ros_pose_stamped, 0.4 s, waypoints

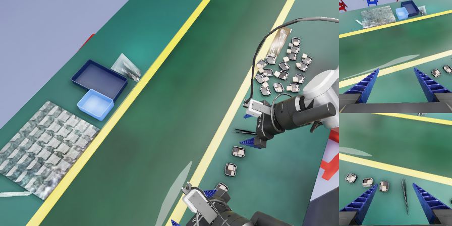R 334 -129 91, 59 16 -80, 26 -97 0, 102. L 379 213 170, 68 -18 -71, -26 -97 0, 103. Camera 343 367 925, 25 -44 -86, -87 -50 0
right_pose: {position: {x: 0.3338, y: -0.1291, z: 0.0914}, orientation: {x: -0.940, y: -0.123, z: -0.317, w: 0.042}}
right_gripper: {position: 0.1020}
left_pose: {position: {x: 0.3794, y: 0.2126, z: 0.1703}, orientation: {x: 0.917, y: -0.120, z: 0.379, w: 0.047}}
left_gripper: {position: 0.1027}

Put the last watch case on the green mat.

right_pose: {position: {x: 0.3710, y: -0.1951, z: 0.1539}, orientation: {x: -0.937, y: -0.124, z: -0.324, w: 0.042}}
right_gripper: {position: 0.1034}
left_pose: {position: {x: 0.3794, y: 0.2125, z: 0.1702}, orientation: {x: 0.917, y: -0.119, z: 0.379, w: 0.047}}
left_gripper: {position: 0.1032}
